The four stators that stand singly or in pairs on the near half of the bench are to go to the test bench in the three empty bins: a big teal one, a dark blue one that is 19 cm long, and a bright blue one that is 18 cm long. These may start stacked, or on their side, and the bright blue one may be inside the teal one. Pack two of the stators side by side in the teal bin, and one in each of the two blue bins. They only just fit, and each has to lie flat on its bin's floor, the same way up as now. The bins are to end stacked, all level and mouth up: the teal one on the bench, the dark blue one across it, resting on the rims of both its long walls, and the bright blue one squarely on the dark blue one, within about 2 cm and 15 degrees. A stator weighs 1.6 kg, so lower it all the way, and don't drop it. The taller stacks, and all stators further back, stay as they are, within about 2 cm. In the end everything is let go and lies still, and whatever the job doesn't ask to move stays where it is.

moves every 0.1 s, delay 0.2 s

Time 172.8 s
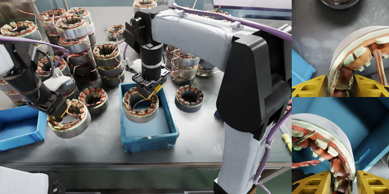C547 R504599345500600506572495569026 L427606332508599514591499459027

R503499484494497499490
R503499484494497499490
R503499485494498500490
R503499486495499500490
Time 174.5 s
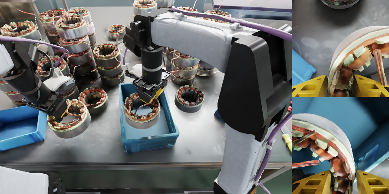C547 R505602340502600499569499572026 L427606332508599514591499459027

R495522507504499505490
R493523507505499505490
R493523506505499504490
R494523504504500504490
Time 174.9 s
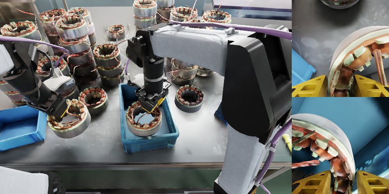C547 R506610337502600497568501573026 L427606332508599514591499459027

R494523504504500504490
R493523503504500504490
R492523503504500504490
R492521503504500503490
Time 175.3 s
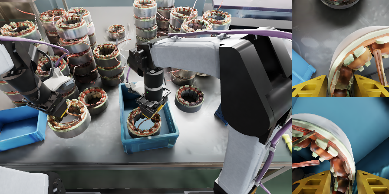C547 R506617337501600498568501573026 L427606332508599514591499459027

R492519504503500503490
R494516504503501503490
R495515504502501502490
R497516504
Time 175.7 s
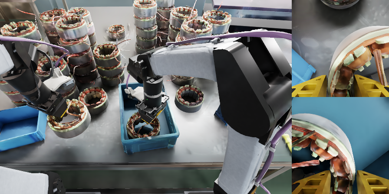C547 R505622336500600499567500574026 L427606332508599514591499459027

R497515503
R497517503
R498517503
R497515503
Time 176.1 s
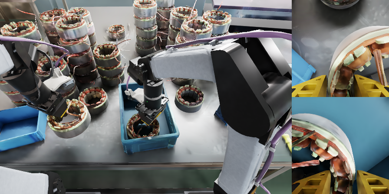C547 R505625336499600500567500574026 L427606332508599514591499459027

R497513503
R497512503
R497512503
R498512503
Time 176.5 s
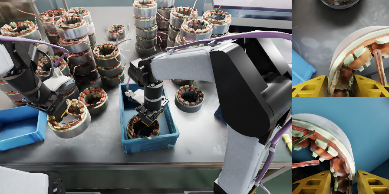C547 R505626336499600501567500574026 L427606332508599514591499459027

R498511502
R499510501
R500509500
R500509500499501500514
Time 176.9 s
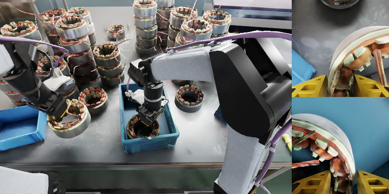C547 R504626336499600501567500574026 L427606332508599514591499459027

R500509500499501500513
R500509500499501500512
R508509499500500495500
R510509499500500494500
R511509498499500494500
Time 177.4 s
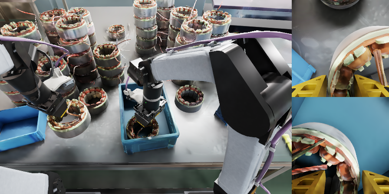C547 R501626337493600501568504573038 L427606332508599514591499459027

R511508498499500493500
R509506498499500494500
R508497499499500495500
R506487499500499497500
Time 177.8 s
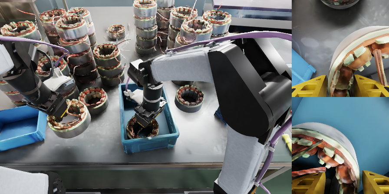C547 R502628337494600501568503573038 L427606332508599514591499459027

R505476498
R504467498
R503454500
R503445499
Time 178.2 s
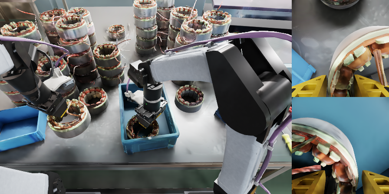C547 R503627337497600500568502573038 L427606332508599514591499459027

R504445497501502500500 L507497503500498500490
R506448495502504500500 L514494506500497500490
R510460491502511501500 L528486514500493500490
R513469490502517502500 L541480520500490500490
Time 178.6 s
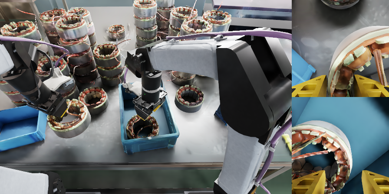C547 R502617338496600501569502573038 L427606333508599514592499460027

R526475484503525505500 L553478524500484500490
R539479478503531506500 L559479524499480500490
R557483471503535508500 L560486524499476500490
R563483472506536510500 L559493526499474501490
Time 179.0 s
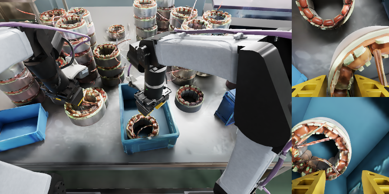C547 R504611336495600503576502564038 L439601339507598516593499463027

R567485471508540512500 L557498528500472502490
R566487470508544513500 L556499532502472503490
R566490471508547514500 L553500534505474503490
R566492472508548515500 L549499533507476503490
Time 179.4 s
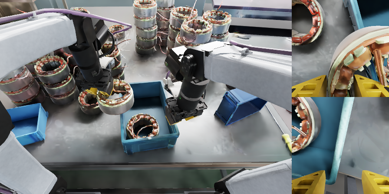C547 R529609323493599508597505526038 L465599347505599510598497481027

R567493476506548516500 L540498529508479502490
R567494481505546517500 L532496526508482503490
R567495489502542521500 L520493521508486503490
R564496496502537524500 L512490518508489504490
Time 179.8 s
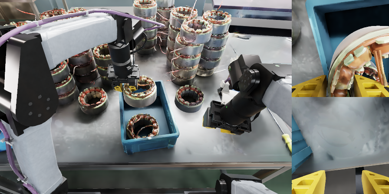C547 R556608315491597523593517468038 L484604355503600509600497500027

R562494509502533526500 L503488514509492504490
R564489523505532525500 L498486511509495504490
R567484530507534523500 L495485510510498504490
R569483531507538522500 L496485510510499504490
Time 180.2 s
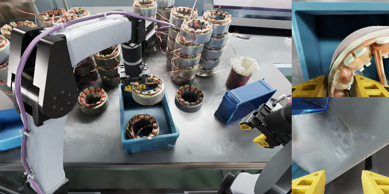C547 R581611312481595525559532426038 L489606357501600508599498510027

R570484530506541524500 L496485511510500503490
R569485528504543525500 L497485512511500503490
R567485527503544526500 L498485511510500502490
R565485526502544527500 L499485511509500501490
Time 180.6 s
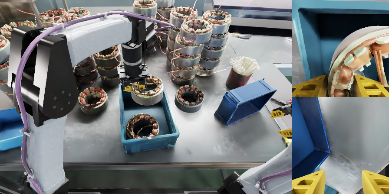C547 R607611321475590537519542411038 L489606357499600508599500512027

R555486526502543528500 L500486510508500500490
R546488526501543529500 L500487508507500499490
R526490527501541530500 L500490506506500499490
R513490529500540531500 L500491503504500499490
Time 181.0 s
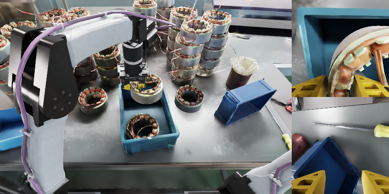C547 R632611329477584549473542414038 L488604359497599512599502511027

R497492528500536531500 L500492501503500499490
R490492529501533528500 L500492500
R480494533502528525500 L500493499
R472497534502525524500 L500494499
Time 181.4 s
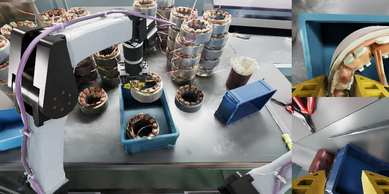C547 R637612335475579556433528431038 L488604360496599514599502511027

R471491533502523520500 L500497500
R475482533504522515500
R483474528506518510500 L500504500
R489473524507515507500 L500505500
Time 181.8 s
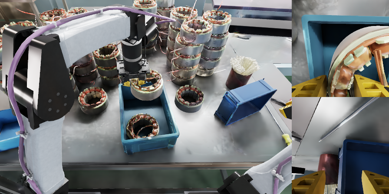C547 R627619343469576557414504448038 L488601360498599517599500511027

R497474517507510504500 L500505500
R499477511506506502500 L500504500
R500476508506503500500 L500505500
R499477506506501499500 L500504500
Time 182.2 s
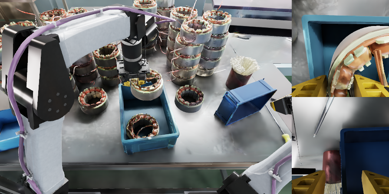C547 R624618348471574561408497460038 L488601360498599517599500511027

R498477506507501499500 L500504500
R498477506507500499500 L500504500
R497479505506500499500 L500504500
R498485503504500499500 L500504500
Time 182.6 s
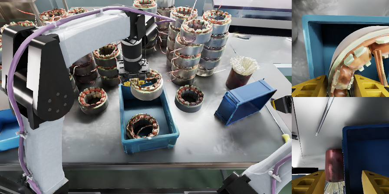C547 R624617349472573563407497463038 L488601360498599517599500511027

R498493502 L500504500
L500504500
R499502500 L500504500
R500502500 L500504500
